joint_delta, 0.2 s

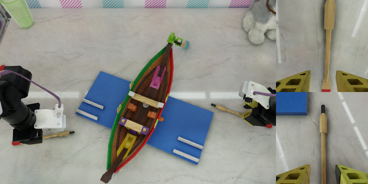R joints -17 99 53 -42 -32 -84, 297 -307 40, 18 48 -86, 93 -37 -1, 30. L joints 1 85 46 -50 -1 81, 228 316 44, 0 2 -100, -98 -18 -1, 30. Camera 12 2 714, 46 3 -89, 1 -100 -2

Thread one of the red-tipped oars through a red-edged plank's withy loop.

R500500500500500500501 L501500497492507512499
